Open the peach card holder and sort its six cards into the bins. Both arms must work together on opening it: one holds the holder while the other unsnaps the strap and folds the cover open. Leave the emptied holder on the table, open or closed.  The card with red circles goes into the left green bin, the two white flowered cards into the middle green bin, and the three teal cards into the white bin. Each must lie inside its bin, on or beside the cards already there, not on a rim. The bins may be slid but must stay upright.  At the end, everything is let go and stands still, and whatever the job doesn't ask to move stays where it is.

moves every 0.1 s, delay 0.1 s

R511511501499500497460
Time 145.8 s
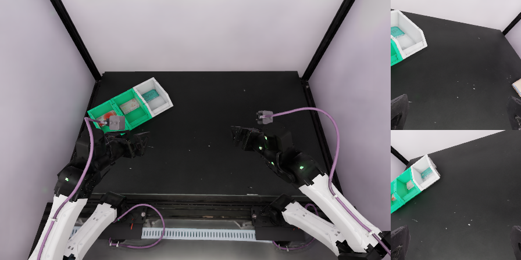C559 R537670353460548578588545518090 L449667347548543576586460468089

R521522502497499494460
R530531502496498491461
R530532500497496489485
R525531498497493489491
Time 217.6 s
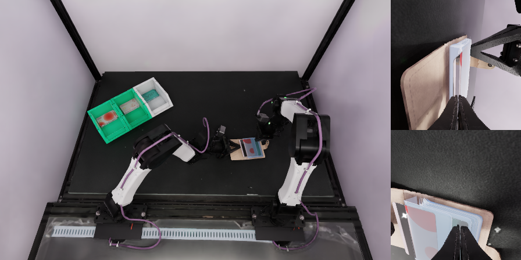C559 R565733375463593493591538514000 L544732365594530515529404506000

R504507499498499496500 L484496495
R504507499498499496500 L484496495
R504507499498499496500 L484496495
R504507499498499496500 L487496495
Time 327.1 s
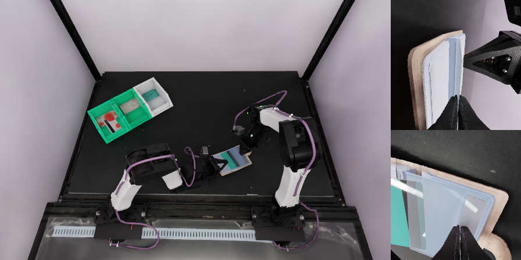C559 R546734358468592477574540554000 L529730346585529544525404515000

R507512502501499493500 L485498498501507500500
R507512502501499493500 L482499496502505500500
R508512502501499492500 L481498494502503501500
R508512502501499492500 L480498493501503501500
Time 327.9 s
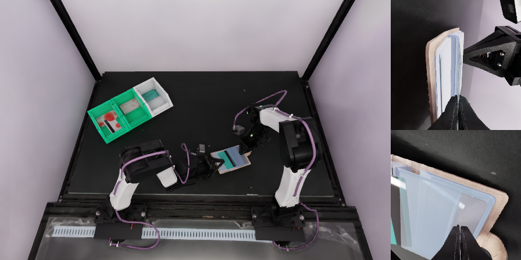C559 R545733358467592477574540554000 L525728346587528540525404513000

R509513501500500492500 L487503495
R509513501500500492500 L488504495
R509513501500500492500 L488505495
R509513501500500492500 L489505496
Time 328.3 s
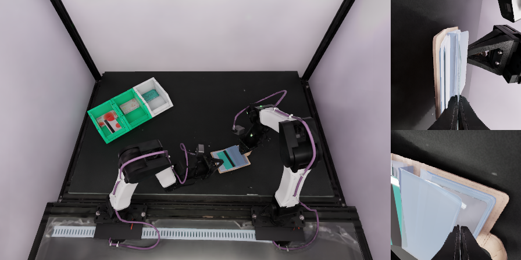C559 R545733358467592477574540554000 L525727345588527540524404513000

R509513501500500492500 L489506496
R509513501500500492500 L491506496
R510513501500500492500 L493508498500500503500
R509512501500500493500 L489532497495499512500
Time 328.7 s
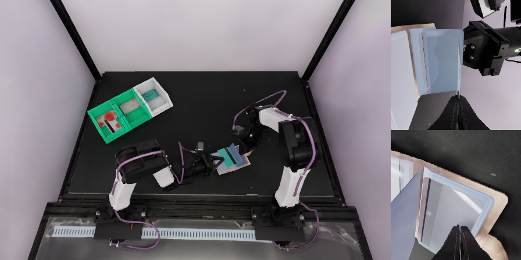C559 R545734358468592478574539555000 L525716345592512538510401506000

R509512501500500493500 L487550497492498517500
R509512501500500493500 L489550498492498517500
R509512501500500493500 L491546498493499516500
R509512501500500493500 L492542498493499515500
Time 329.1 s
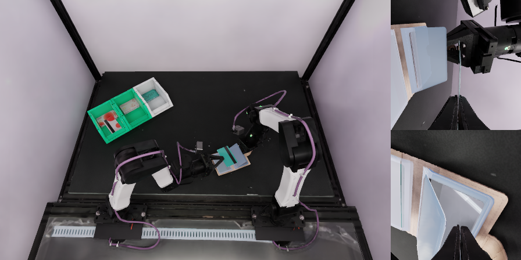C559 R545734358468592478574539555000 L524720345591516538514401508000

R509512501500500493500 L493532499494499512500
R509512501500500493500 L495522499496499509500
R509512501500500493500 L496516499497499507500
R509512501500500493500 L497511499498499505500
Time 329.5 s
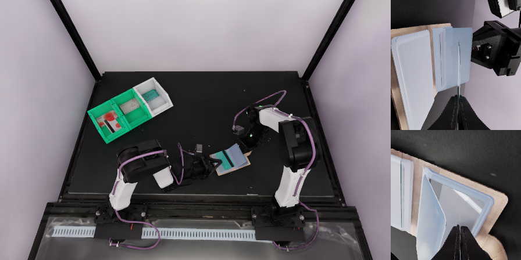C559 R545734358468592478574539555000 L523726344589525537523403511000

R509512501500500493500 L498506500499499503500
R509512501500500493500 L500502500
R509512501500500493500
R509512501500500493500 L501498500
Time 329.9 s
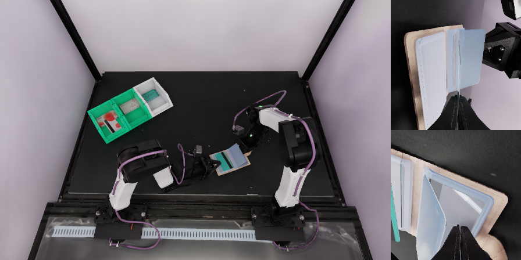C559 R545734358468592478574539555000 L522728344588529538526404513000

R509512501500500493500 L501497500
R509512501500500493500 L502497499
R509512501500500493500 L502497499
R509512501500500493500 L501497500
R509512501500500493500 L501497500
R509512501500500493500 L501497500
R509512501500500493500 L501497500
R509512501500500493500 L501497501
R509512501500500493500 L495485502
R509512501500500493500 L490473503
R507507501498507495500 L482466511497500504500
R506503501497514497500 L477461521495499509500
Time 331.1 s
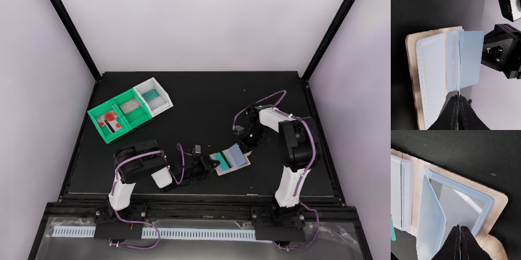C559 R545734358468592478574539554000 L520724345587529539526404513000

R506503501497515498500 L481475518494500510500
R504500501497517500500 L481487516492501514500
R503497501497518501500 L480496513489502517500
R502494501497519502500 L475492517488502518500
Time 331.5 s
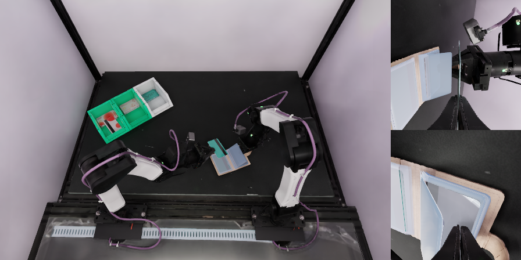C559 R545734358464591479580542544000 L514714353583537542533407516000

R502494501497516501500 L480487514491502513500
R497490500497512503500 L480484512492503512500
R493486498497509505500 L478489511490503513500
R490482496497507507500 L473485516489502514500
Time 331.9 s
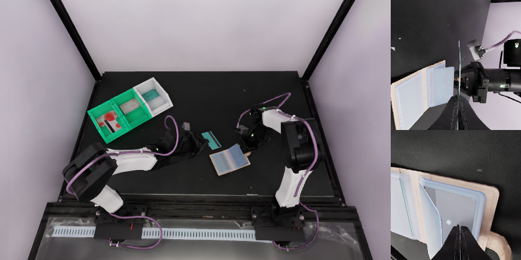C559 R545734358461590480583544534000 L507709361577548541543412522000

R490482496497506508500 L479483512492502510500
R484477494498505507500 L478482511492503510500
R479472492499504505500 L475487511491503510500
R473467491499503505500 L469485518490502511500
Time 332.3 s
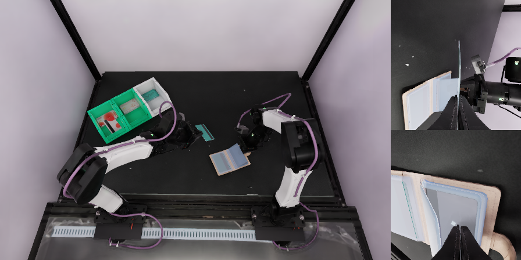C559 R543734358459589480584545530000 L501703368571558540551418527000

R476467492500502505500 L476487514493502508500
R474468491500503505500 L477494512491501508500
R471471490500504505500 L475503512489500509500
R464472487500504505500 L470504519488497509500
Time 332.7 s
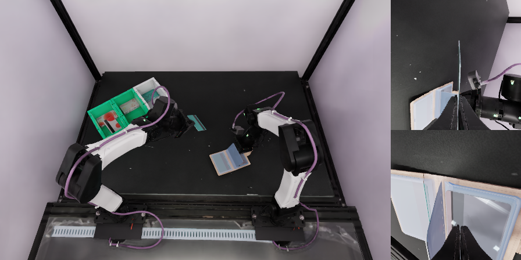C559 R537731356460589479584545531000 L493698376566564540556423531000

R470474489501504505500 L475501517491497506500
R472479491501504504500 L476502515491497505500
R473485493501505503500 L476504516491497504500
R470489491502504502500 L471504524491495504500
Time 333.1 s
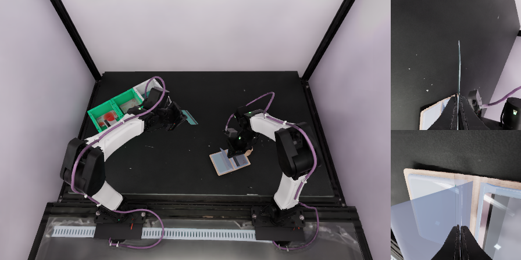C559 R530731353461590479584544531000 L485698385559570540558428539000

R476488492502504502500 L476503519493496503500
R481492496503504501500 L477503517493496502500
R485496500504505500500 L477502517493497502500
R484501500504504498500 L472501525493495503500
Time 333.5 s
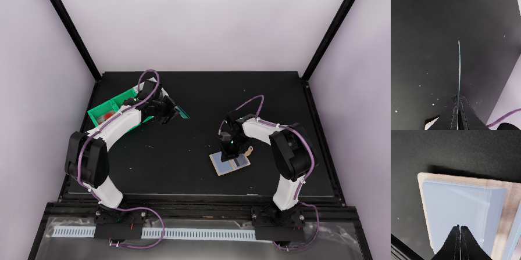C559 R524733350462590480585542530000 L478699393553574542558432545000

R486499499503503499500 L476501520494496502500
R490492499503501499500 L477502518493497502500
R493485498503501498500 L476503518492497502500
R495478497504500497500 L471502526492495503500
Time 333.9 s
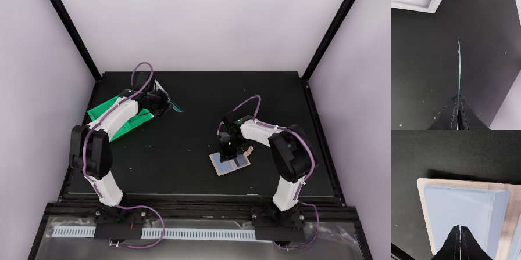C559 R523734350466592483588538529000 L470700402549576543557435550000

R496478497503500498500 L475502519493496502500
R500475495503500497500 L476504516493496502500
R505473494503501495500 L475504516492496502500
R510470493504501493500 L470503524493494503500
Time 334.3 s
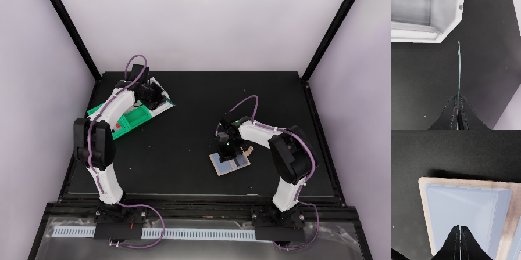C559 R523733349471594485589533532000 L463700411544579543556438555000

R509470494503502495500 L474503519494494502500
R513473493504502494500 L473505516493494503500
R516478492505502492500 L473505516492494503500
R519481489505502490500 L471503523492494503500
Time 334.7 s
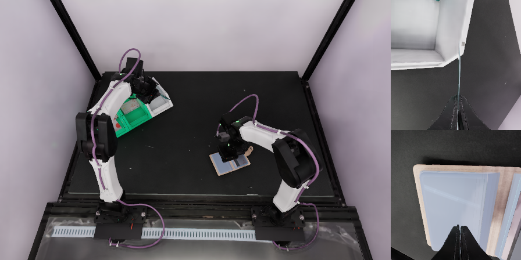C559 R526731349478597489591525534000 L455701420540581544554441560000

R517483488504502491500 L472504518493494503500
R517484488503502492500 L475506511492495503500
R516485490503502493500 L480506505492496503500
R515485490502502494500 L483504506493496502500
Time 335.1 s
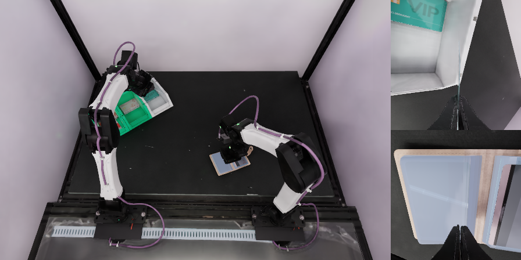C559 R530731346486599492592516535000 L448701428535583544552444564000

R513484490502502494500 L483504505493496502500
R511484491502502496500 L484505502493497501500
R509484491502502496500 L486505501493497501500
R509484492502502497500 L488504499494498501500
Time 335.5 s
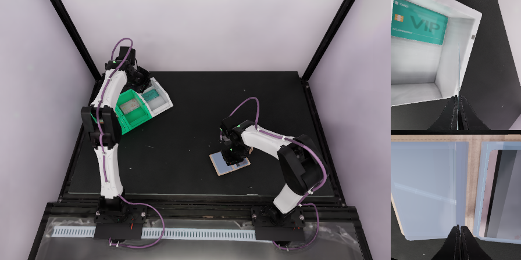C559 R533731345492599493593510535000 L444701433532584544551446567000

R507484493502502497500 L489504498494498501500
R507484492501502498500 L489503498494498501500
R507484492501502498500 L489503499494497501500
R506484492 L491504497495498500500
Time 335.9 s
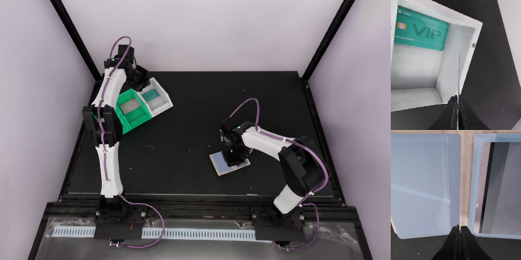C559 R535731345495600495593507535000 L443701435531585543551447568000

R505484493 L493505494495498500500
R504484493 L494504492495498500500
R503484494 L495504492495499500500
R503484494 L496504492495499499500
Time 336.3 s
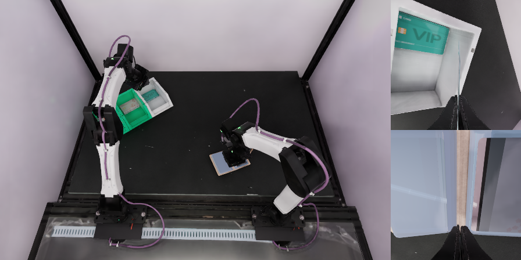C559 R535731344496600495594506535000 L442701435530585543551447568000

R502485495 L496504492495499499500
R502490496 L496503494496499499500
R501495498 L497501496497499500500
hold
